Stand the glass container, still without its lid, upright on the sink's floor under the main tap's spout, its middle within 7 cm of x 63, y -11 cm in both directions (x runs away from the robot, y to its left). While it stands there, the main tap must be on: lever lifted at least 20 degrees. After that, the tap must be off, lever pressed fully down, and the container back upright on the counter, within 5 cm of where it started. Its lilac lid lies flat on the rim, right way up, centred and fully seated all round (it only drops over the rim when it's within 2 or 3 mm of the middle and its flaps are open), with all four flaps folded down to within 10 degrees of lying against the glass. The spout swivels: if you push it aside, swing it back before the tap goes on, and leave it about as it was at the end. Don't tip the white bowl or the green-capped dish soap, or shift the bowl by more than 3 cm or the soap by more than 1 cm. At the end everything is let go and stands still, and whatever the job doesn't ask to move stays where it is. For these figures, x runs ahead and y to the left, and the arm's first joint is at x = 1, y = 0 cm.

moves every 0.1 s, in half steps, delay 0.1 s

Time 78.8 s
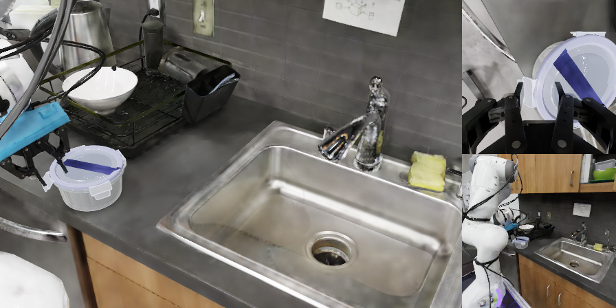C534 R413659458524596516580471552041e437522366

R527508486501504496492
R525508486501504496494
R523510484
R523510484
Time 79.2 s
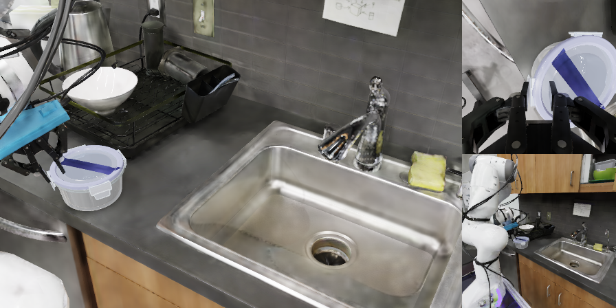C534 R413658459524596516580471552030e437521366

R523510484
R523510484
R525510484
R525510484
R523510484
R525510484
R523510484
R519480485501504496540
R515450484501504496540
R517446493501528494537
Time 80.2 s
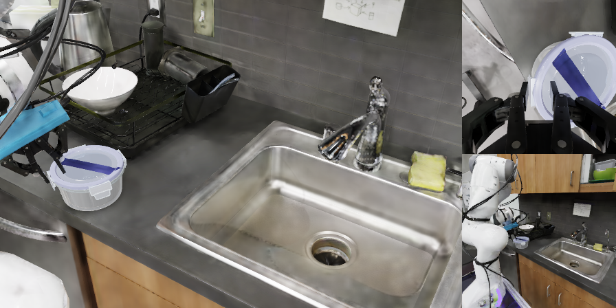C534 R412658458524596516581472552037e437521366

R528440505502550490528
R539448519502570486519
R542458529502582486510
R538472537502586488500
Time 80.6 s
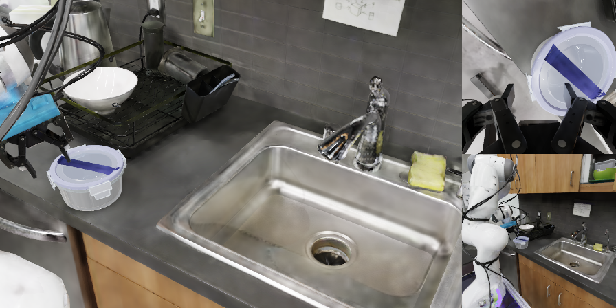C534 R413654459526596510590472534069e436521366

R540484541502590488500
R539490545500592490500
R539490545500592490500
R539488547500592488500
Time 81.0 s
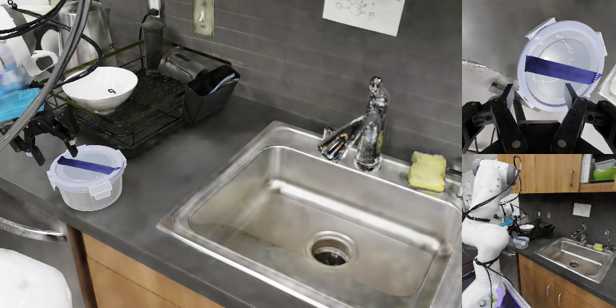C534 R416653464529596497595471495069e436525372

R539486547500592488500
R537484547500592488500
R537482547500592488500
R537480547498592487500
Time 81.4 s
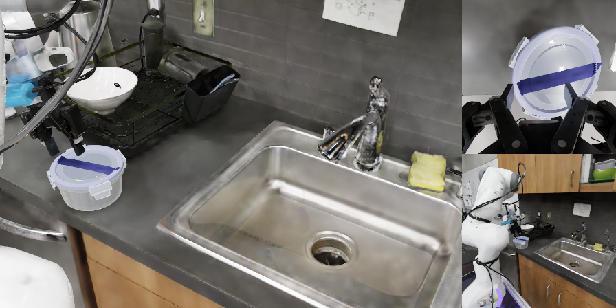C534 R418654470526595484585470456069e437532381

R537480547498592486500
R532478536498568487500
R527478523498544487500
R523476510498524489500
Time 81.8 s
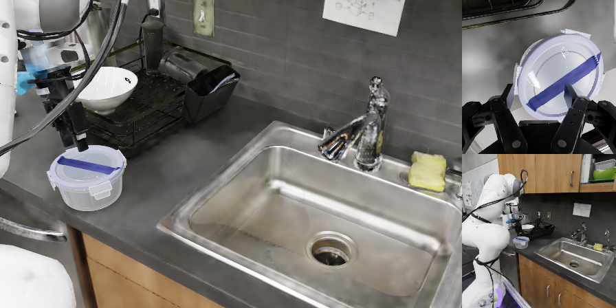C534 R420655476520595475563468429069e437539387

R520474499498516487500
R523470496500512488500
R525470496500512488500
R525472496500508490500
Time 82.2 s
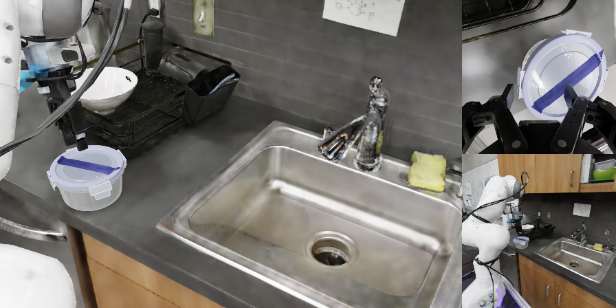C534 R420655477519594473558467426069e437541389

R521478495501504492500
R515484496
R509492495
R505498495
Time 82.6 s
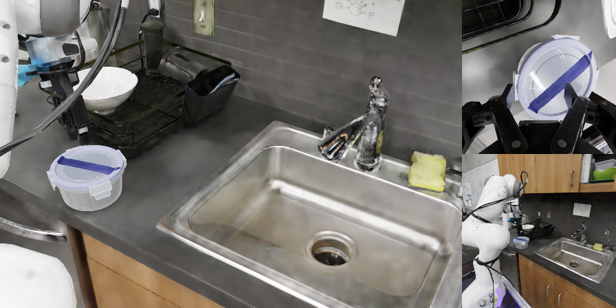C534 R422652477521594472555465424069e436540389

R503502494
R505504495
R505504495
R502502498
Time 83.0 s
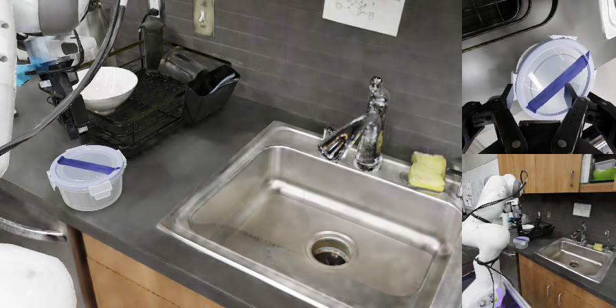C534 R423651476522593472555464424069e436540388

hold
hold
R499500504
R499502504
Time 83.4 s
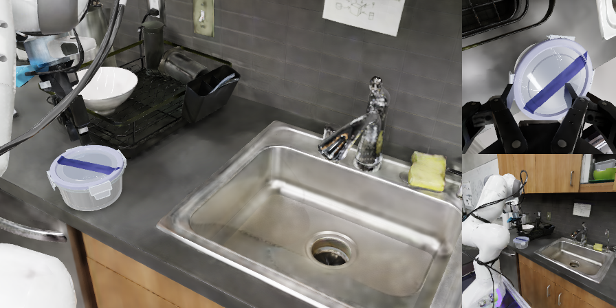C534 R423651476523593472555464424069e436540388

R499504504
R499504504
R500504502
hold
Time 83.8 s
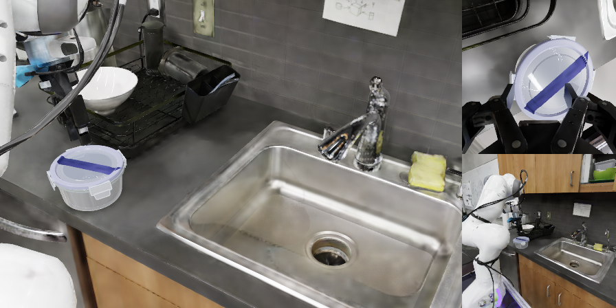C534 R423651476523593473555464424069e436539388

hold
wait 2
R493516503497500504500
R485532506
R480544509497500506500
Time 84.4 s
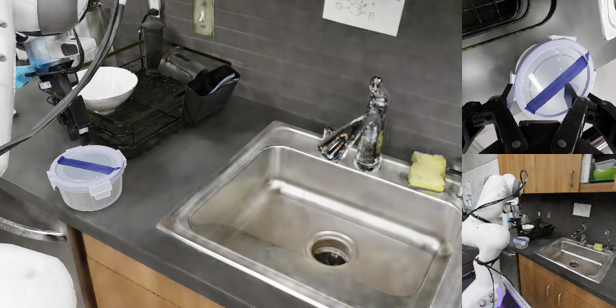C534 R423652476523594473555465424069e436540388

R476554510497498508500
R478548508497498506500
R482540509
R486532508
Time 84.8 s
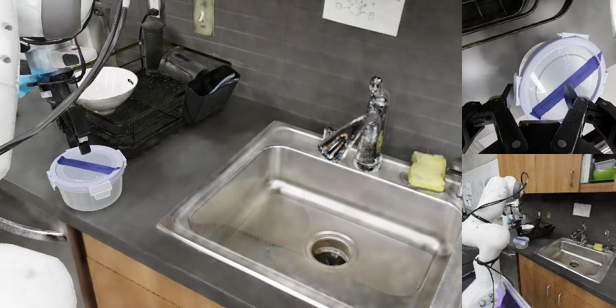C534 R422658476521594472556465425069e436542390

R488526508
R490524509
R492526509
R493520505500500502493
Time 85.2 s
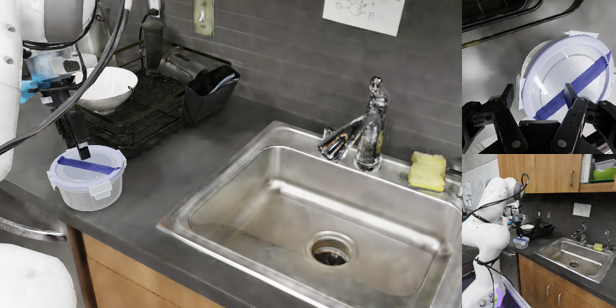C534 R421661476520594472556465425069e436543391

R495516503500500502493
R496510501500500500489
R496514497500500500494
R497514495500500500488
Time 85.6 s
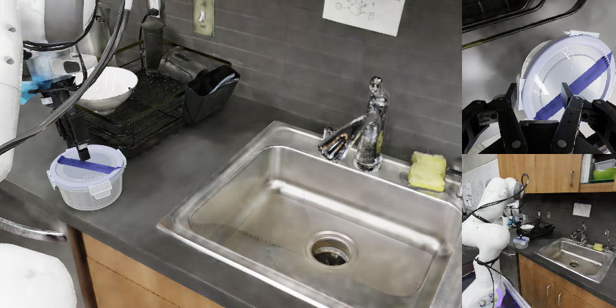C534 R421661476520594473556466425059e436543391

R497516491498500502493
R498516489498500502486
R498520486498500502490
R499522484496500501485
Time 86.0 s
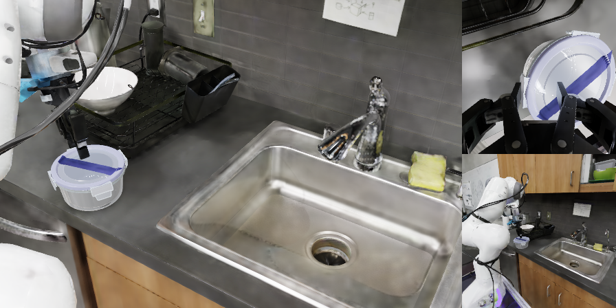C534 R421659477520594473556466425050e436543390

R499522484498500502486
R498522486498500502486
R498522487
R498522489
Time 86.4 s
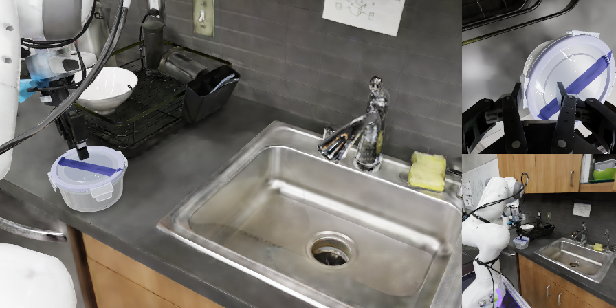C534 R421659476521594473557466425049e436542390

R497522491
R497522491
R497522491
R497522491
R497522493
R497522493
R497522493
R497520493498502502515
R497520493498502502515
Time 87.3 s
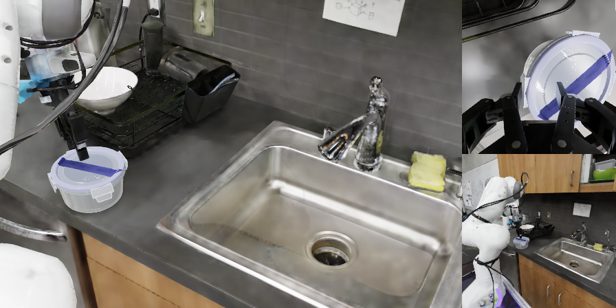C534 R421659475521594473557466425049e436542390

R494494497498502502521
R491464503498500502513
R496444499507502507500
R502430490512502512500
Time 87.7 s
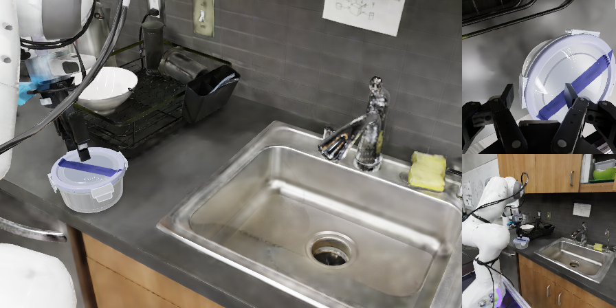C534 R421659475521594473556466425070e437541389

R512442468523504520500
R524460443530504527500
R534478423533504530500
R540486409535504530500
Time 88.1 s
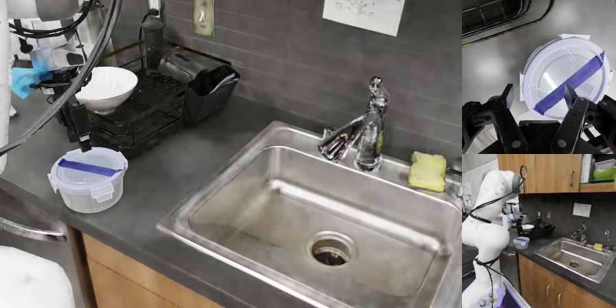C534 R423654475513598485556481420070e439533381

R540486407536502528500
R536484409538502529500
R522482431527500519500
R521480439526500517500
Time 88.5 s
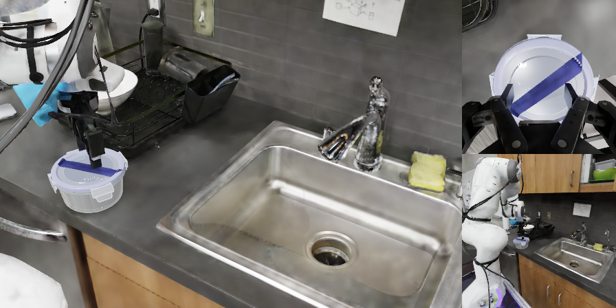C534 R430655465497600503554504416070e442522366

R515480450524500516500
R511482459524498516500
R511482469518498511500
R508484475517496509500
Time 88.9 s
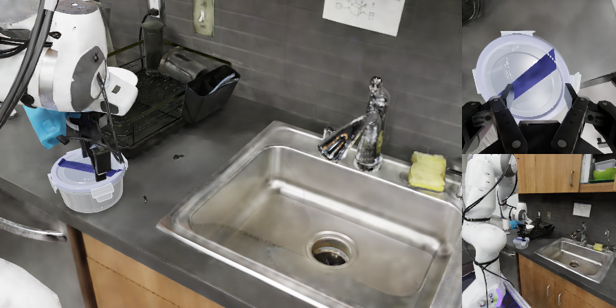C534 R433654457490598515551519416070e441518357

R503482482515496509500
R500482486513496508500
R502484488513496508500
R502484490513496508500
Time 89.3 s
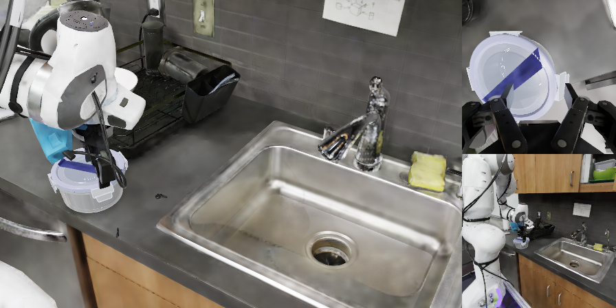C534 R436654453486597522549526417070e440516353

R499484492513496508500
R497484495511496506500
R494482501510494504500
R489482506506494503500
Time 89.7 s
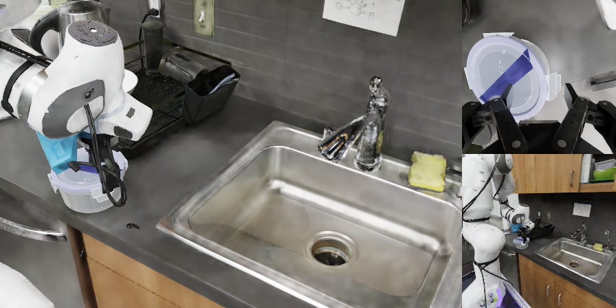C534 R438654451483595527548531418070e439515351

R486482510506494503500
R486482512504494503500
R486484512504494503500
R486484512504494503500
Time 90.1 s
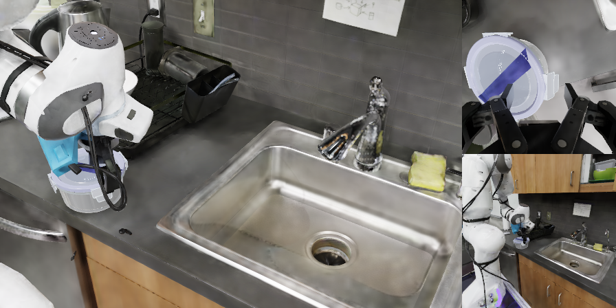C534 R438654450483595528548532418070e438515350

R486486512504496503500
R490488510
R492492509
R497496506
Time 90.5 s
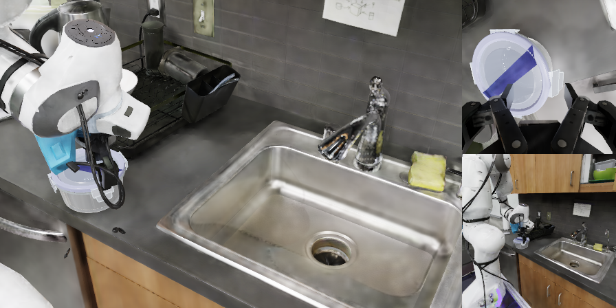C534 R437652451483594529549534420070e437515349

R497500504
hold
hold
hold
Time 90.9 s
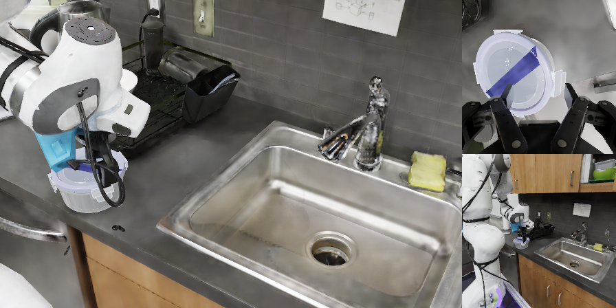C534 R436652452482594529549534420070e437515349

hold
hold
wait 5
R500518502
R500534502
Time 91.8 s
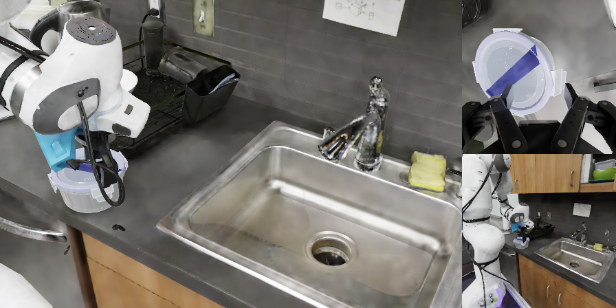C534 R436652452482594529549534420070e438515350

R502532502
R503536507
R505534509
R504530511
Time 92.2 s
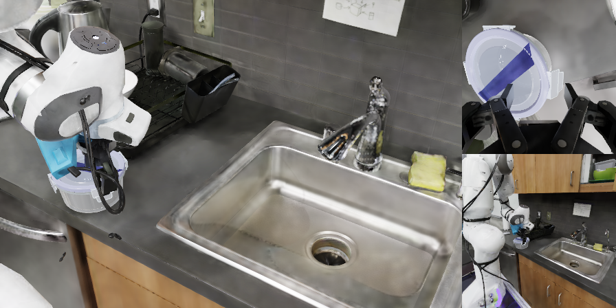C534 R436656451480594527549534420070e440516353

R502526511
R502522511
R500520510
R501518508
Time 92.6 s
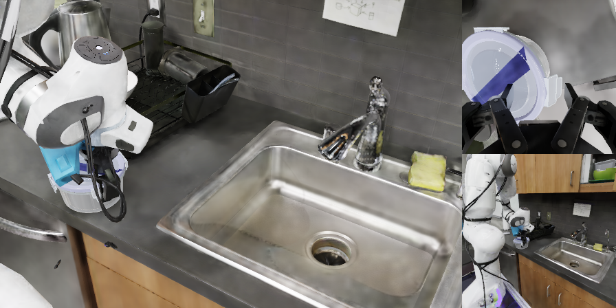C534 R436660451480594527549534419070e442517357

R501518508
R499512508503500496493
R499508506503500496493
R497508504503500496488
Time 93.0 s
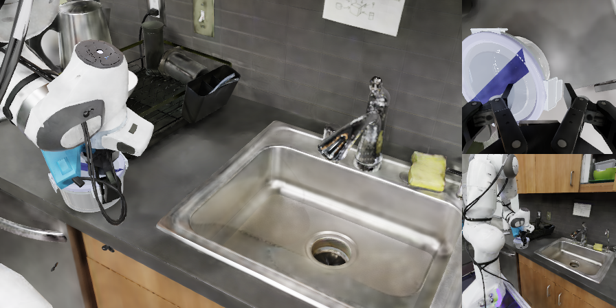C534 R436661452480594528549534420065e443518358

R498512498501500496493
R499512496501500496488
R499516492499500496493
R500516490499500496488
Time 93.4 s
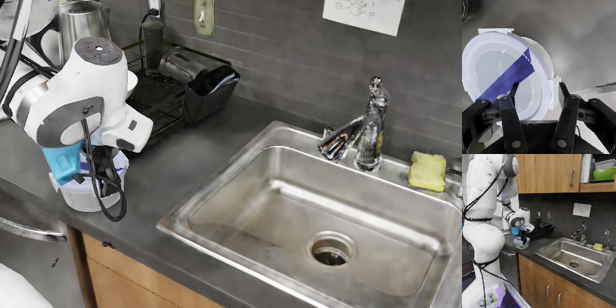C534 R435660454480594529549535420052e443518358

R500518486498500498493
R498518487498500498486
R498516487498500498486
R498516487498500498486
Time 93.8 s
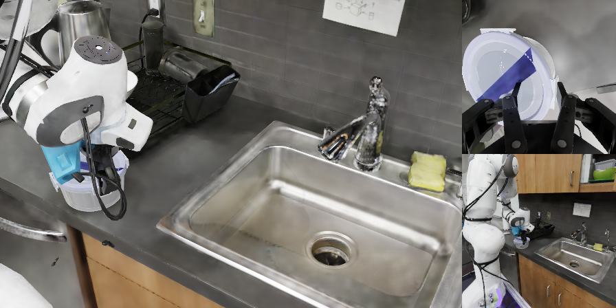C534 R435660454480594529549535420049e442518358

R498516487
R498518487
R498518487
R498518487
R498518486
R498518486
R498518486
R498518486
R498518486
R498516486498500498515
R498516486498500498515
R501494482498500498540
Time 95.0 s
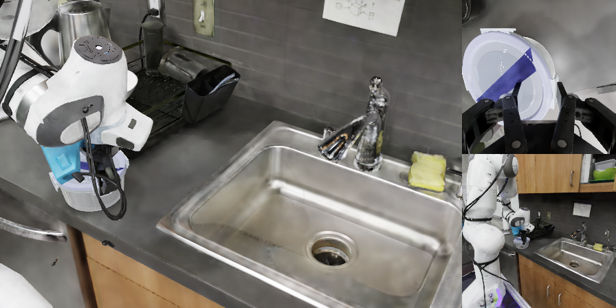C534 R435660454480594529549535420053e442518358

R506468479499500496532
R514432476501500496523
R520404469501500496514
R529378458501502496506
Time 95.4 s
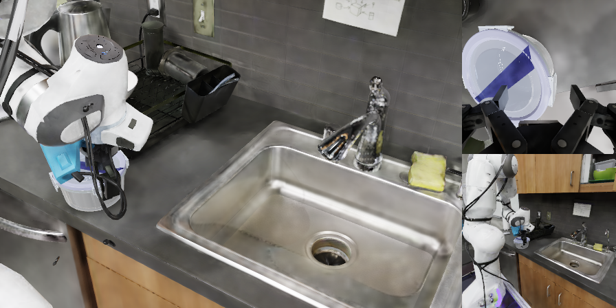C534 R435658453479594528549535420086e441517356

R537366450
R536374445499504494500
R534388443499504494500
R525424451497504493500
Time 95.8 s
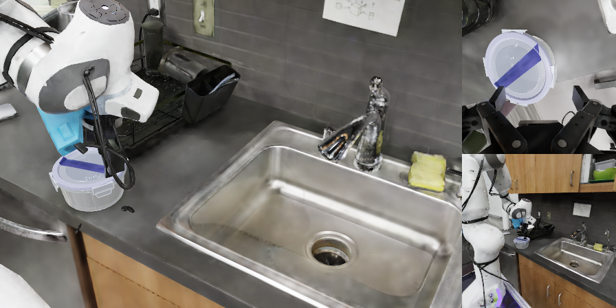C534 R439642451478593529550536421088e434513342

R517458460497504493500
R513484470497504493500
R510496475495504495500
R510498479495504495500
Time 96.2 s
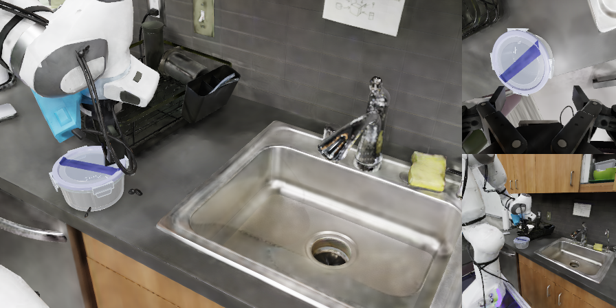C534 R440635448479593530550536422088e429512333

R511496484497504495500
R509494485497504495500
R506494489
R503494492
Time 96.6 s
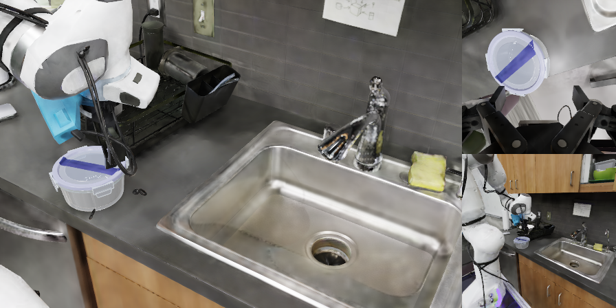C534 R441635446481594528550534420088e428512332

R501496496
hold
hold
hold
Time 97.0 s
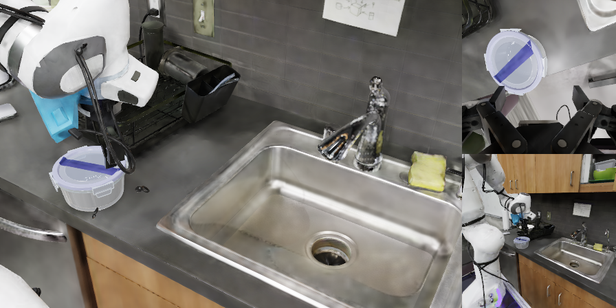C534 R442634445482594528550534420088e427512330

R499502504
R499502504
R499502504
R499502504
R499502504
R499502504
R499502504
R499502504
R499502504
R499502504
R499500504
R499498504
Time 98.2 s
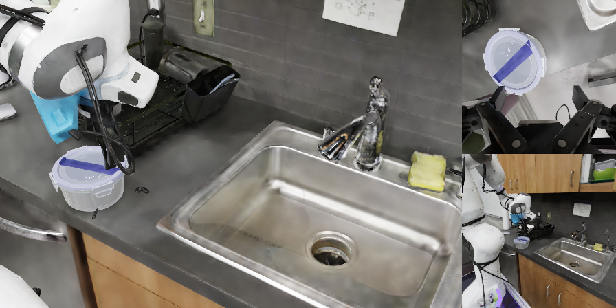C534 R442635445482594528549533420088e428512331

R501498504
R501498504
hold
hold
hold
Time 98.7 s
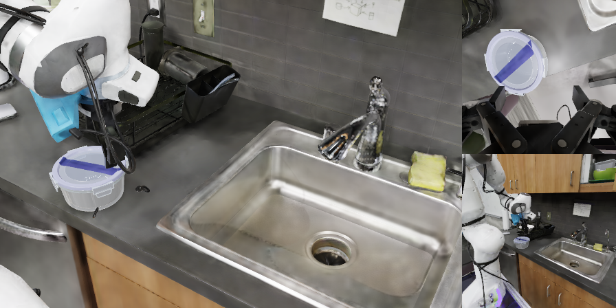C534 R442634445481594528549534420088e428512331

hold
hold
hold
hold
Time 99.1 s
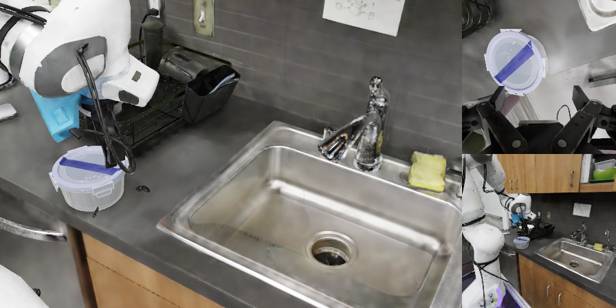C534 R442634445481594528549534420088e428512331

hold
hold
hold
hold
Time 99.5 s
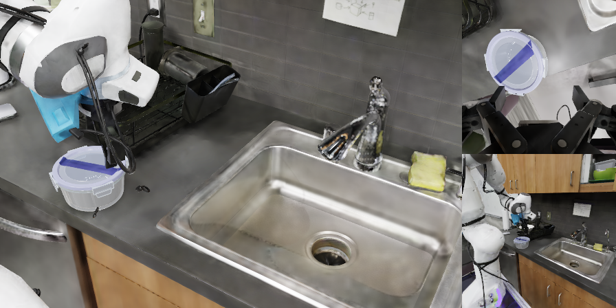C534 R442634445481594528549534420088e428512331

hold
hold
hold
hold
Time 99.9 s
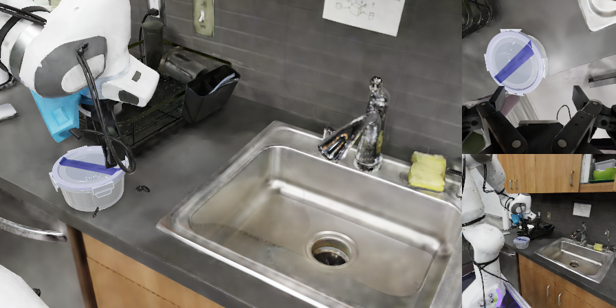C534 R442634445481594528549534420088e428512331

done
